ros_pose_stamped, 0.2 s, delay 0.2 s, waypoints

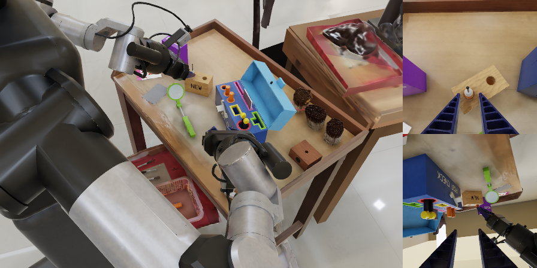R 366 -128 157, 40 70 -59, -83 55 10, 32. L 488 158 82, 75 0 -66, 0 -100 0, 29. Camera -23 -537 853, 39 48 -79, 78 -63 0
right_pose: {position: {x: 0.3658, y: -0.1283, z: 0.1569}, orientation: {x: -0.399, y: 0.798, z: 0.252, w: 0.374}}
right_gripper: {position: 0.0317}
left_pose: {position: {x: 0.4880, y: 0.1584, z: 0.0822}, orientation: {x: -0.911, y: 0.001, z: -0.412, w: 0.001}}
left_gripper: {position: 0.0291}

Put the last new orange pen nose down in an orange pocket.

right_pose: {position: {x: 0.3655, y: -0.1284, z: 0.1571}, orientation: {x: -0.400, y: 0.798, z: 0.252, w: 0.374}}
right_gripper: {position: 0.0326}
left_pose: {position: {x: 0.4936, y: 0.1598, z: 0.0754}, orientation: {x: -0.912, y: 0.002, z: -0.411, w: 0.003}}
left_gripper: {position: 0.0000}
